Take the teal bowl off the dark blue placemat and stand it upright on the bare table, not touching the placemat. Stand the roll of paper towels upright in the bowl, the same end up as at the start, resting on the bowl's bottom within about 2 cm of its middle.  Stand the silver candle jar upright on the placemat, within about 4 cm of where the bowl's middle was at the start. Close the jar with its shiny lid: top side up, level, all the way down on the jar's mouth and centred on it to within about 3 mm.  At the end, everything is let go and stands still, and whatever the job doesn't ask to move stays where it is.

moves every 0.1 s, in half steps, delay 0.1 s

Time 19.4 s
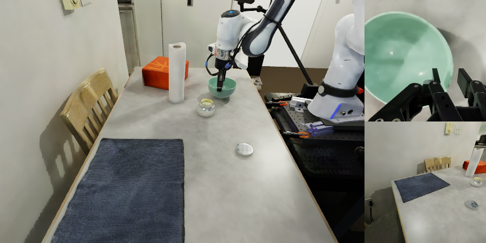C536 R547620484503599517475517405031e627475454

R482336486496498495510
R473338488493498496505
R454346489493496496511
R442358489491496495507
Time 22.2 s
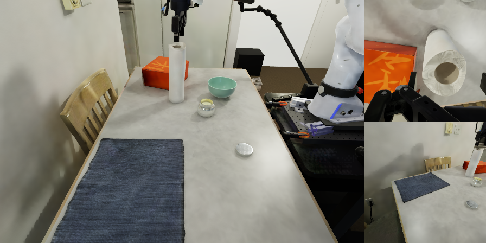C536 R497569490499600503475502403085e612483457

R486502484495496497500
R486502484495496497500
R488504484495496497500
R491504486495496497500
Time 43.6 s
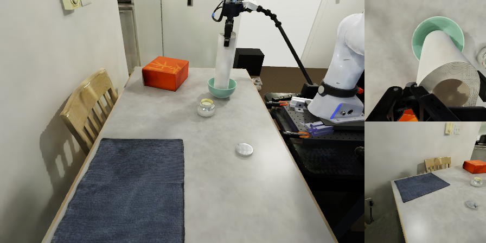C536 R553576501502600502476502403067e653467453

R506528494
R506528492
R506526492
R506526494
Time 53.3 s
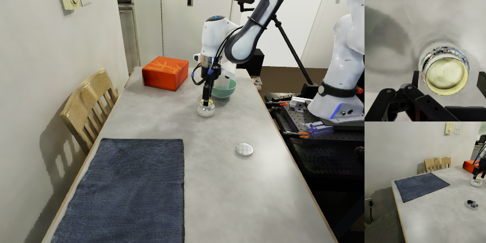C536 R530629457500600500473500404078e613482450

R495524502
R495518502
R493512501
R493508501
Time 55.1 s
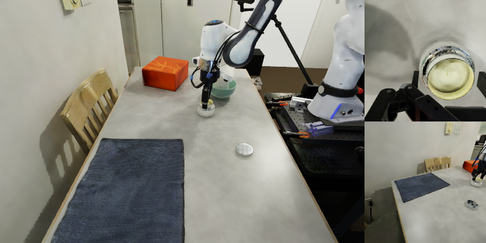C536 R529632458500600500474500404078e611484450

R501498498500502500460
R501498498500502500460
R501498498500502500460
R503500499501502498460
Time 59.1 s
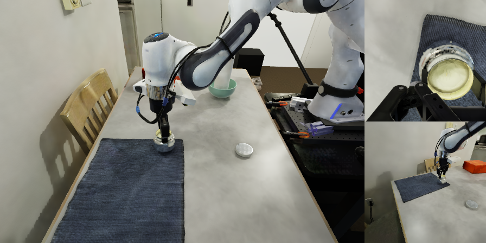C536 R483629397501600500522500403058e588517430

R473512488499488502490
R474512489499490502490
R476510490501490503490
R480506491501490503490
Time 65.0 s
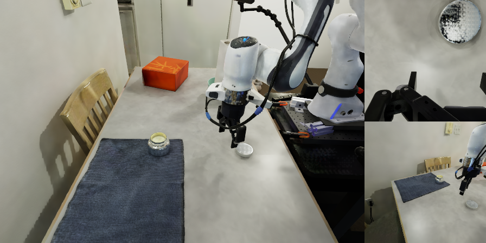C536 R545630393502600500531500405085e616482432

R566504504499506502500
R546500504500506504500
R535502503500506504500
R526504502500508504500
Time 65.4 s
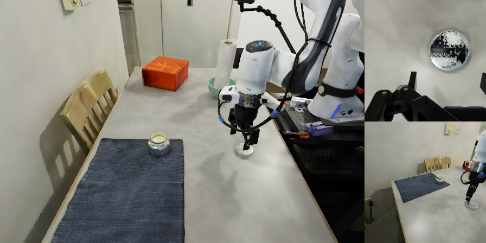C536 R553632393502600500531500405085e619480431

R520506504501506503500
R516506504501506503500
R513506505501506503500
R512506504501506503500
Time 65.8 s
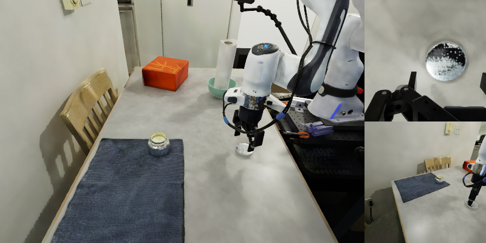C536 R557634393502600500531500405085e619480431

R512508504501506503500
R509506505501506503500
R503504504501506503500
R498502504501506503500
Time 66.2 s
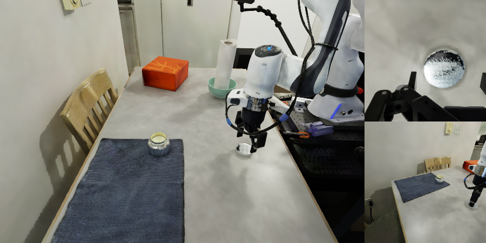C536 R560635393502600500531500405085e619480431

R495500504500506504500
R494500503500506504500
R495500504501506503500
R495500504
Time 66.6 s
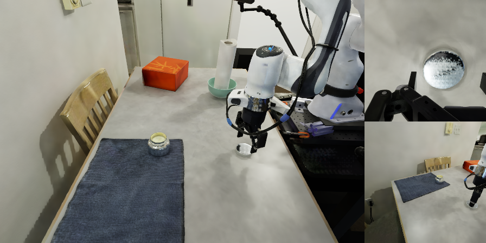C536 R560635393501600500529500404085e619480430

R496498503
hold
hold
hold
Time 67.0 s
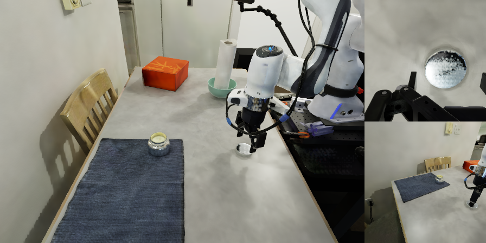C536 R559635394500600500528500404085e619480430

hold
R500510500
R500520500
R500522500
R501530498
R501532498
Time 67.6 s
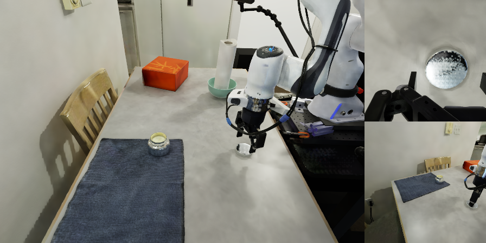C536 R559636394500600501528501404085e619481430

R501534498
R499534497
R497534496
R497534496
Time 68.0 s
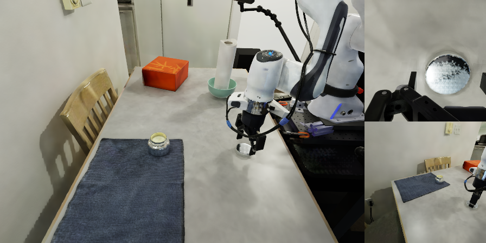C536 R560639394500600500528500404085e617482429

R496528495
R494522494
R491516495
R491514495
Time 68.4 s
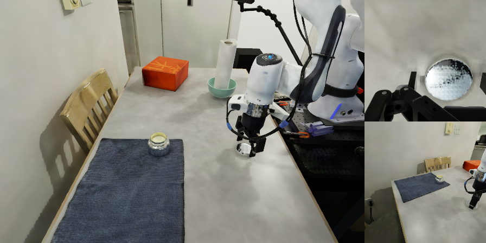C536 R560641394500600500528500404085e615483428

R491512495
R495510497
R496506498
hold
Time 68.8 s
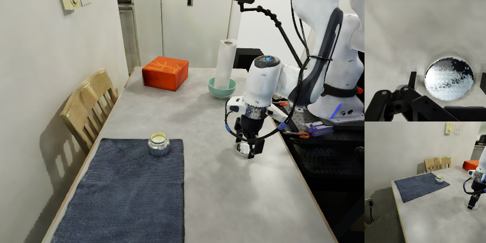C536 R559643394501600500528500404085e614484428

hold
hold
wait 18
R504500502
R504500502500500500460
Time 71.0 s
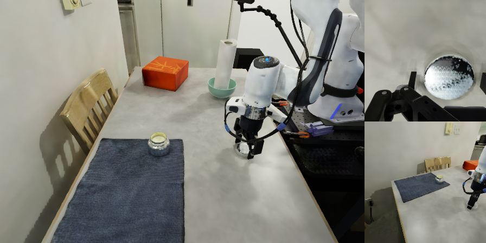C536 R559643393500600500528500404085e614485428

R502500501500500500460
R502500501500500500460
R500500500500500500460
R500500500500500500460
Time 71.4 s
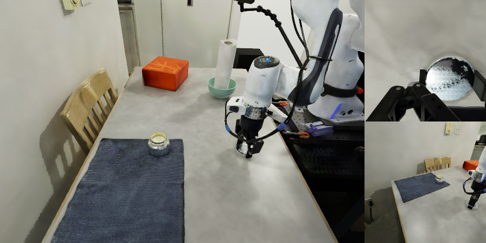C536 R559643394500600500528500404062e614484428

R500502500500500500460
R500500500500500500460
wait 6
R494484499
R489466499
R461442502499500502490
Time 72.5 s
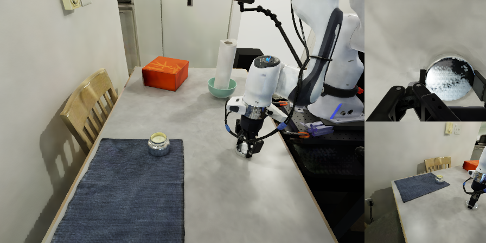C536 R559642393500600500528500404062e615483428

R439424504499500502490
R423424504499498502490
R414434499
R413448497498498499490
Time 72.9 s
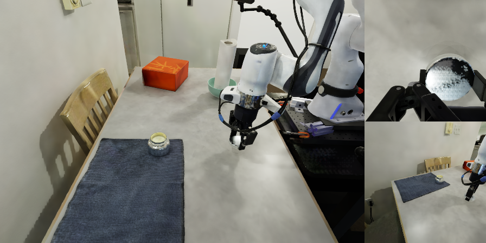C536 R548631395495600500527501404062e618481431

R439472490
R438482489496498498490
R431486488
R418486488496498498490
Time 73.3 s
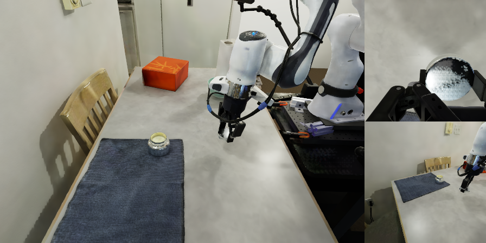C536 R538625396492600500527502404062e618480433

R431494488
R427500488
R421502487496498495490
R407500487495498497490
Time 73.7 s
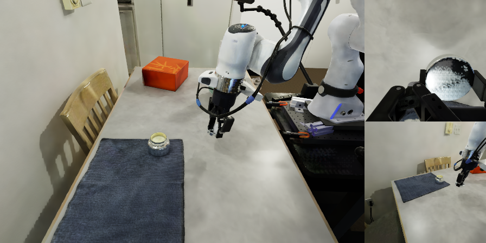C536 R529621397490600499527502404062e616481433

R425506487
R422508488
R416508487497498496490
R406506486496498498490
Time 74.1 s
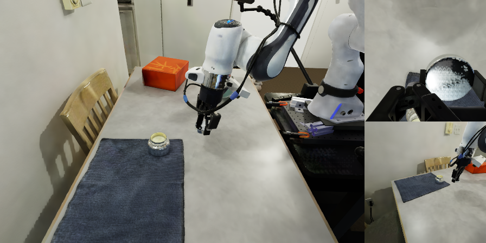C536 R516618397488599498527502404062e612485433

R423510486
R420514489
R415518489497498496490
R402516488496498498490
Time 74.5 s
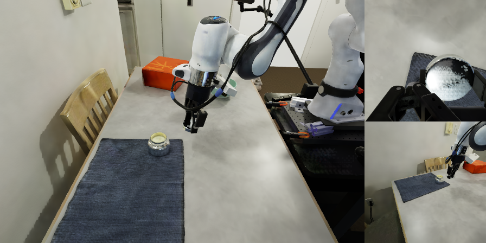C536 R507617397486599498527502404062e608488433

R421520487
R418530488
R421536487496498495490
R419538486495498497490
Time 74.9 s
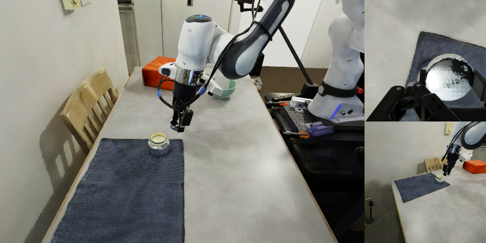C536 R494616397484599498527502404062e602494433

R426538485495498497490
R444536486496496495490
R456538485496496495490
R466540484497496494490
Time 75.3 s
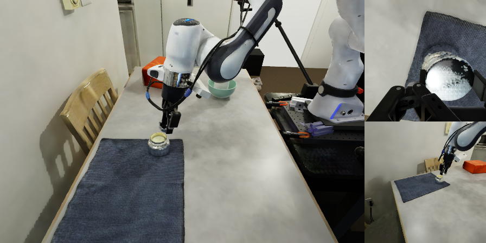C536 R486618397482598497527502404062e597500432

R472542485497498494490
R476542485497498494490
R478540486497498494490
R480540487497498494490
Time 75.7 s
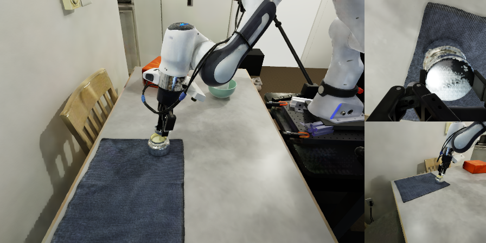C536 R483621397482598497527502404062e594504432

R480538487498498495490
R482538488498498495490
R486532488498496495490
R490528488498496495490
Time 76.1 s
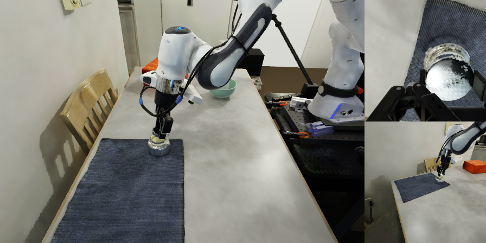C536 R481623397482598497526502404062e593506432

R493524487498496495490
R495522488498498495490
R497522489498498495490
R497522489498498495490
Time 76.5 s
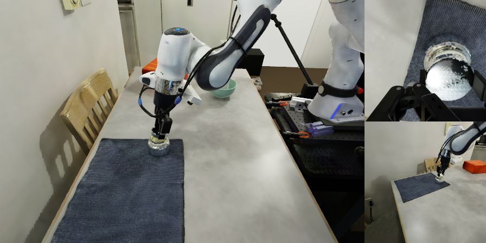C536 R480624397482598496527502404062e592507432

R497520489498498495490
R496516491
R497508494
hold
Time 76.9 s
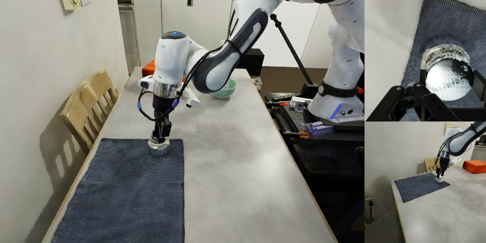C536 R480627395484599496528500404062e591509431

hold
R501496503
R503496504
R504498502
